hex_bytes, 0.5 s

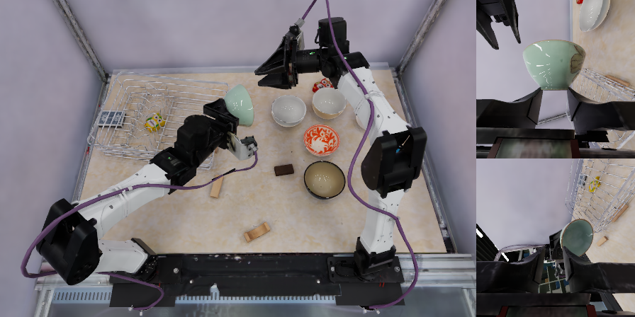R 42 625 589, -97 20 14, 21 98 4, 39. L -66 701 533, 50 28 82, -8 96 -28, 52. Camera 957, -3 88 48, 100 3 0

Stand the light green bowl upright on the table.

7FD7F97FC8047FD7FA8B97FD7F2806811807800DEA
